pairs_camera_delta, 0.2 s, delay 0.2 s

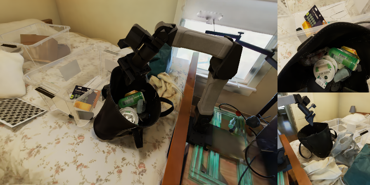R -23 -52 614, -50 38 78, 66 -41 63, 74. Camera 677, 6 -77 -63

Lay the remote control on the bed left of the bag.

position x=+22 y=+61 z=+19 rotation rx=-4.4 ry=+13.5 rz=-1.7 grip=-1
